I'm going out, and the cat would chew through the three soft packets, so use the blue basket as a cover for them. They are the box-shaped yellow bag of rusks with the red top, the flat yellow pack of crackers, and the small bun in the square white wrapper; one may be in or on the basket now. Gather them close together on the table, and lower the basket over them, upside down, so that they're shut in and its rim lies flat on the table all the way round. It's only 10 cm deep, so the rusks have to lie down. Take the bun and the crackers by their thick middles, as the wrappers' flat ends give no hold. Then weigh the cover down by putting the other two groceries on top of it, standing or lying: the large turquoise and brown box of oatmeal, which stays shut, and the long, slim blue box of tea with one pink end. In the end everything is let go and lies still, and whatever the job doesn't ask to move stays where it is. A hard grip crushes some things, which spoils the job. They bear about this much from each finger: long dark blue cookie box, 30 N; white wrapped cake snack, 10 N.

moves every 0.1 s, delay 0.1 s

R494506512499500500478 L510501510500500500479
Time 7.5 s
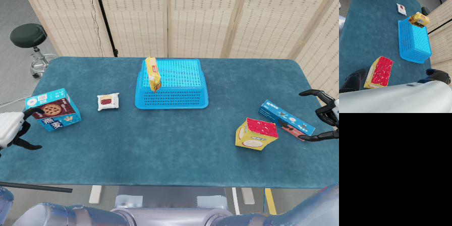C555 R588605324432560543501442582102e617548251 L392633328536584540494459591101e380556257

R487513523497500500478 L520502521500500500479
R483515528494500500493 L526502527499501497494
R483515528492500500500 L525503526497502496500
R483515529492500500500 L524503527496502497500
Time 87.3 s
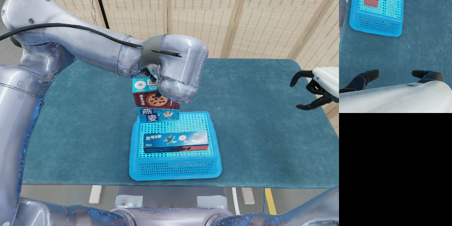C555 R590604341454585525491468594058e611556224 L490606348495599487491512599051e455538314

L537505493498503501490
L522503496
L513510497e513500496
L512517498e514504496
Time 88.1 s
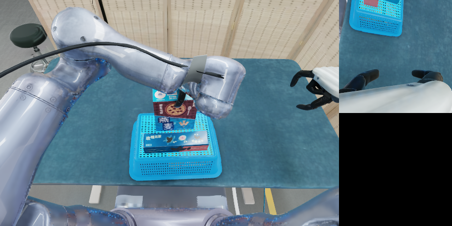C555 R590604341455586525491468594058e611556224 L502614345494599485494514599051e467542312

L500500501500500500517
L500500500500499500505
hold
hold
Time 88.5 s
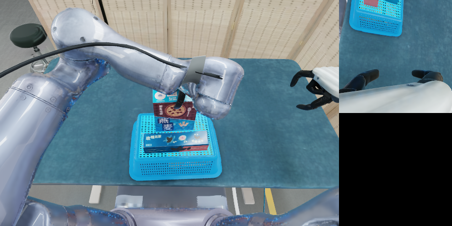C555 R590604341455586525491468594058e611556224 L502615346494599486495514599061e467542312

hold
L500495500
L500490501
L500481502
L501477502
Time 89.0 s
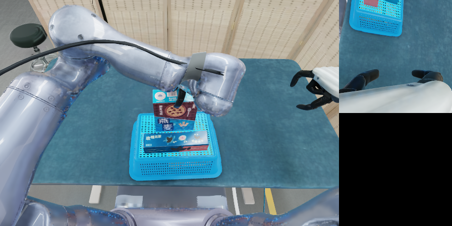C555 R590604341455586525491468594058e611556224 L502612346493599485495514599061e466541312

L501484501
L501487501
L500487500
L501486501
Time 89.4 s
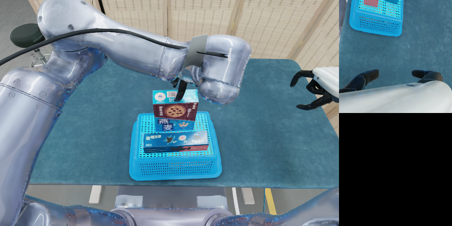C555 R590604341455586525491468594058e611556224 L502605346493599485495514599061e466537311

L500489500
L500491501
L500492501
L501493500
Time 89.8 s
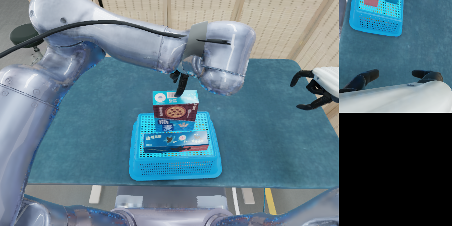C555 R590604341455586525491468594058e611556224 L503601346494599486494514599061e465534310

L501493500
L500493500
L500495501
L500497500e500494497
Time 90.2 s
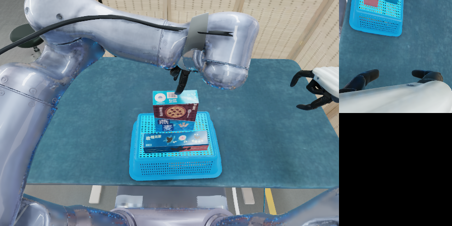C555 R590604341455586525491468594058e611556224 L503599346494599486494514599061e465533310

Le500494498
hold
hold
hold
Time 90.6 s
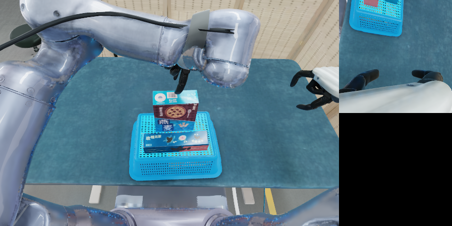C555 R590604341455586525491468594058e611556224 L503598346494599485494514599061e464532309

L488496505
L475493509
L466494511
L465496510
L464497509501500499500
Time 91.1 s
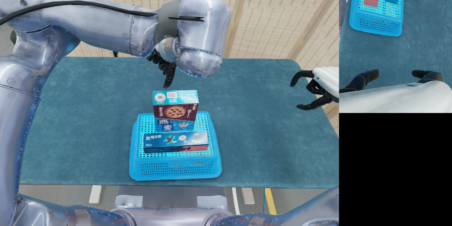C555 R590604341455586525491468594058e611556224 L493596350494599486495514599061e455530311

L477498505
L477499504
L470499504
L462499504
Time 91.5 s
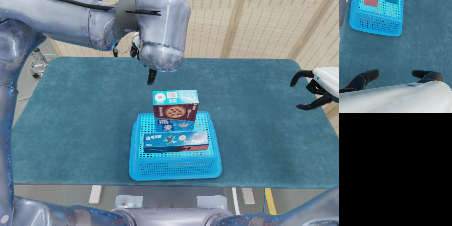C555 R590604341455586525491468594058e611556224 L480595352494599487495513599061e442527311

L476499502e478491493
L476498503499500501500e479490491
L469498503
L464498504
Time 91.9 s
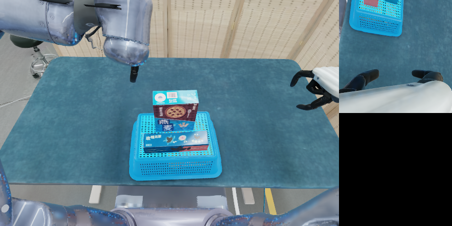C555 R590604341455586525491468594058e611556224 L470594354494599487495513599061e432525308

L476499502
L481498502
L482498502
L482498503
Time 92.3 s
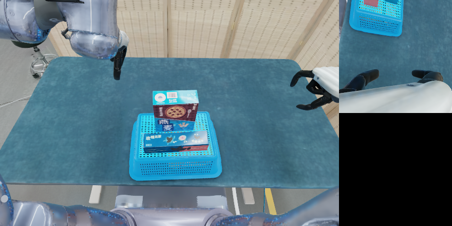C555 R590604341455586525491468594058e611556224 L459593355493599486495513599061e421523304

L486499502
L489499501
L491499501
L492500501
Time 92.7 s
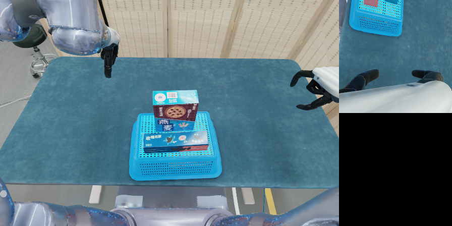C555 R590604341455586525491468594058e611556224 L454592356494599486495513599061e417522302

L493500500
L493500500
L493499501
L494500501
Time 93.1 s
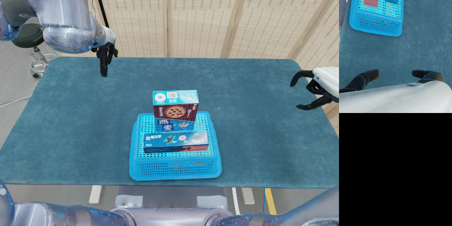C555 R590604341455586525491468594058e611556224 L452592356494599486495513599061e415522300

L497500500
hold
hold
hold
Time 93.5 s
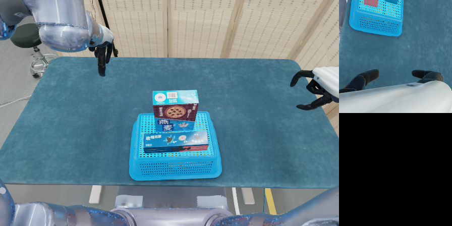C555 R590604341455586525491468594058e611556224 L451592357494599486495513599061e414522299

hold
hold
hold
hold
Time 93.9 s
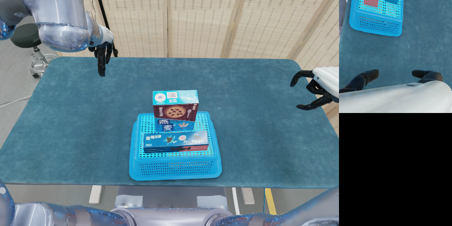C555 R590604341455586525491468594058e611556224 L451592357494599486495513599061e414522299

hold
hold
hold
hold
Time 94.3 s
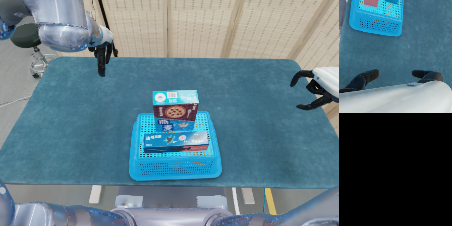C555 R590604341455586525491468594058e611556224 L451592357494599486495514599061e414522299

hold
hold
hold
hold
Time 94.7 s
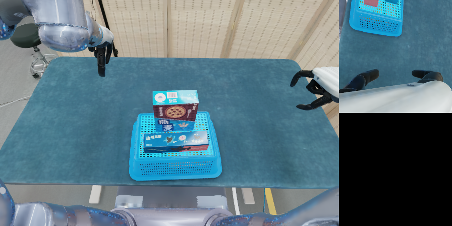C555 R590604341455586525491468594058e611556224 L451592357494599486495514599061e414522299

done
